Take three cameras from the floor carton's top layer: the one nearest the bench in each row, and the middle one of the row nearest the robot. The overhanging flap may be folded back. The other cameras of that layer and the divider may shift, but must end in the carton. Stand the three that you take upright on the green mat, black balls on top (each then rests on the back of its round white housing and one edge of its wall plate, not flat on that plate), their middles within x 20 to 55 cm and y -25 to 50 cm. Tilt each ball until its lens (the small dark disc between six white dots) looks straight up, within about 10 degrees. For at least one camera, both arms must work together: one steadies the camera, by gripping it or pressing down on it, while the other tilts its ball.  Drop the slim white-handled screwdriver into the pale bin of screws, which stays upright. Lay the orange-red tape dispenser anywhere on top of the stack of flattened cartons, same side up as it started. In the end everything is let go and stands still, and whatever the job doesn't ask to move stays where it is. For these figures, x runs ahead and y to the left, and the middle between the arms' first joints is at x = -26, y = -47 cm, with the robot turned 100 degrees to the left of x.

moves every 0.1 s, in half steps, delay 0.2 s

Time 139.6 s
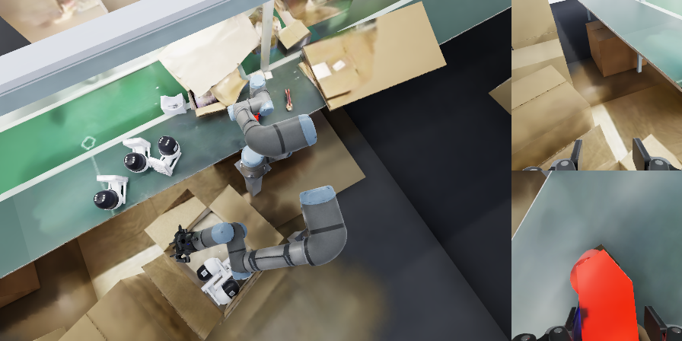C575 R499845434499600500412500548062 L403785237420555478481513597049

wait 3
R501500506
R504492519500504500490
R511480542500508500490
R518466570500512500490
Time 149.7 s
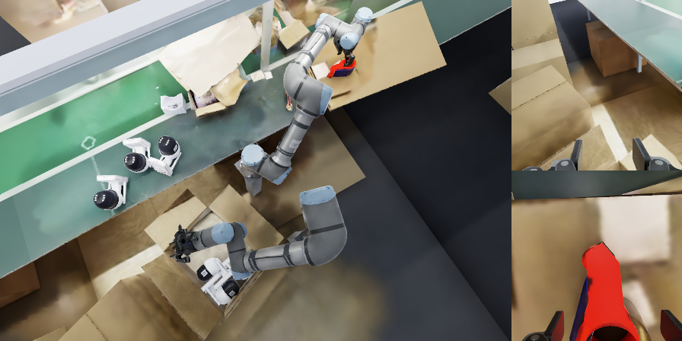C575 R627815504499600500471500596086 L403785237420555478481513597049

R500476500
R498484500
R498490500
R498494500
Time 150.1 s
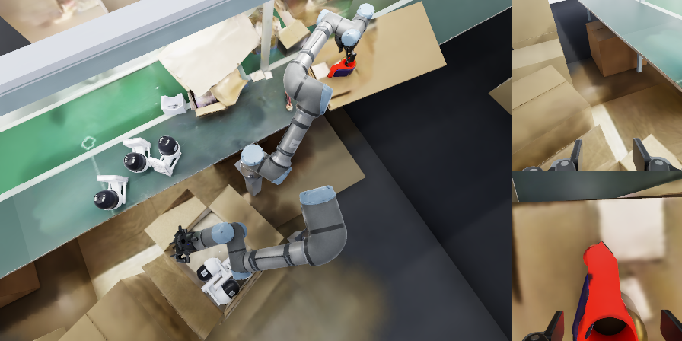C575 R627811504499600500471500596086 L403785237420555478481513597049

hold
hold
hold
hold
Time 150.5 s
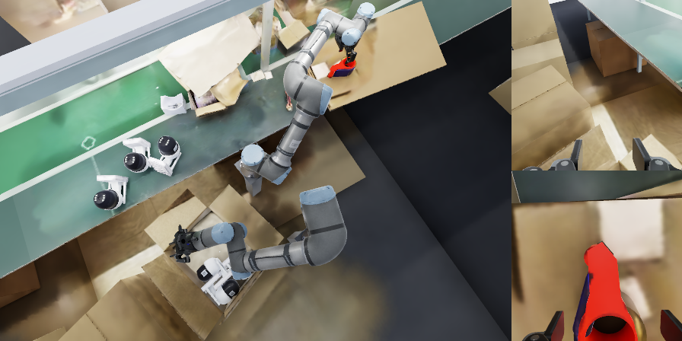C575 R627810504499600500471500596086 L403785237420555478481513597049

hold
hold
hold
hold
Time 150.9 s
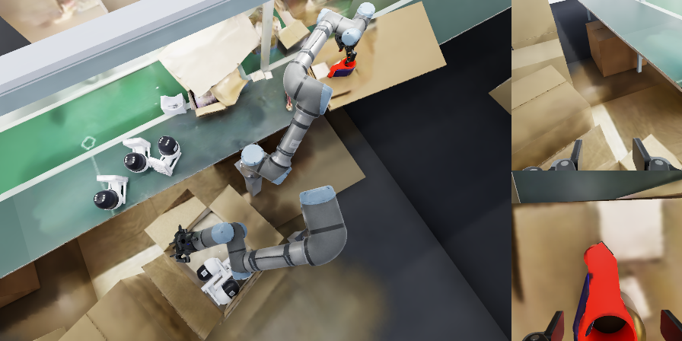C575 R627810504499600500471500596086 L403785237420555478481513597049

hold
hold
hold
hold
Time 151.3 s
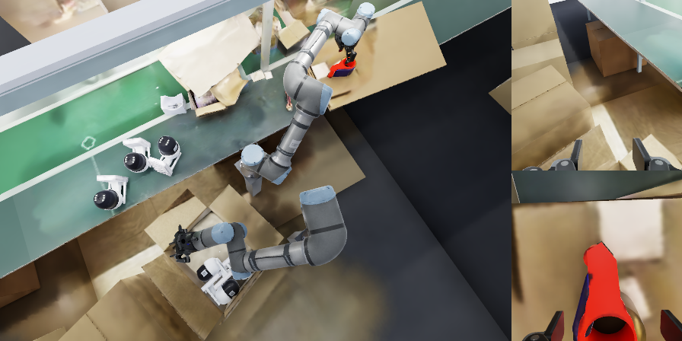C575 R627810504499600500471500596086 L403785237420555478481513597049

hold
hold
hold
hold
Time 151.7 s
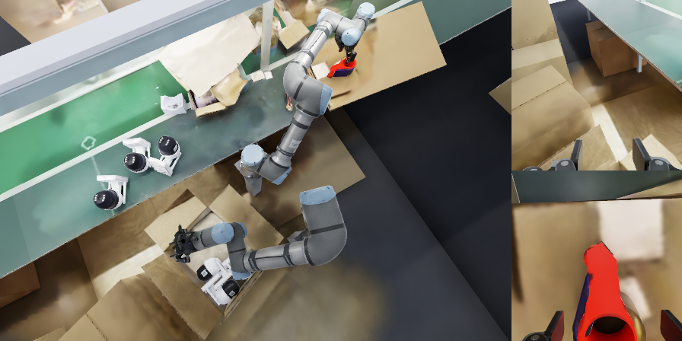C575 R627810504499600500471500596086 L403785237420555478481513597049

done
